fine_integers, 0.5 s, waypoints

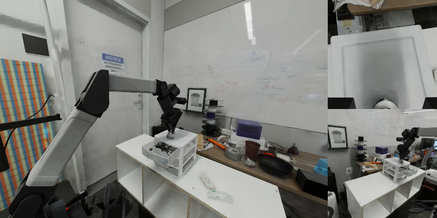R 504 -69 215, 53 -7 -84, -12 -99 0, 22. Camera 49 -395 444, 75 63 -19, 64 -77 2
50388,-6870,21466,29775,-1821,8691,2154

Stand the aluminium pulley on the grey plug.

50192,-6865,22834,29722,-1852,9006,3959
